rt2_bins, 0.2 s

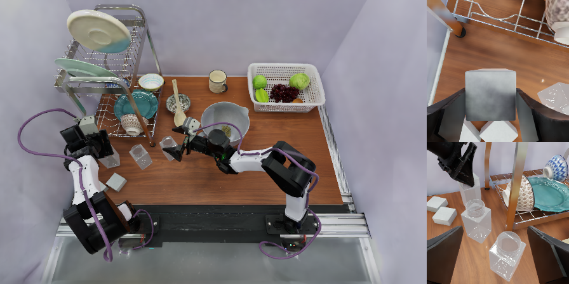R 272 159 202, 30 95 7, 95 -30 1, 83. L 268 443 124, 68 19 -71, 27 -96 0, 57. Camera -160 5 965, 48 -1 -88, 0 -100 1

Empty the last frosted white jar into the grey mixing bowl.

0 121 125 123 126 134 158 4 128 128 128 128 128 128 206
